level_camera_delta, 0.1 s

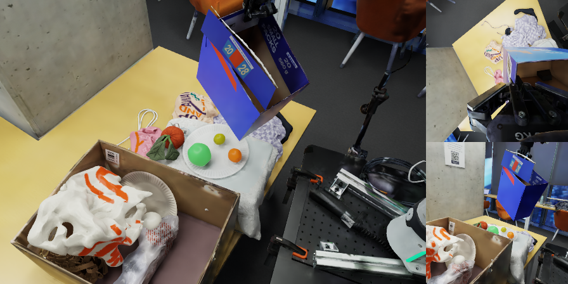R 84 403 721, -17 92 34, 47 38 -79, 7. Camera 1010, 0 78 63, 100 0 0

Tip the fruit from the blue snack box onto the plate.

R428502438483459489493
